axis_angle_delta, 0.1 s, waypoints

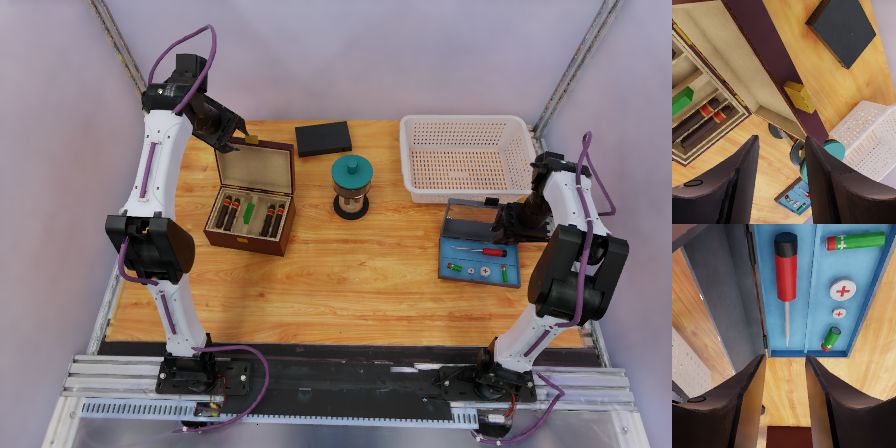R 320 -359 103, 3 1 -100, -99 14 -2, 30. L 469 247 262, 52 -8 -85, 70 -52 48, 34. Camera -167 0 976, 50 3 -86, 2 -100 -2

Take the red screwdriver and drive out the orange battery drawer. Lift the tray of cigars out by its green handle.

right position: -0.7 -1.1 -4.2; rotation: 0.00 0.94 0.34 2.9; gripper: 2.9
left position: -1.7 0.0 -0.3; rotation: 0.49 -0.11 -0.87 8.4; gripper: 3.4
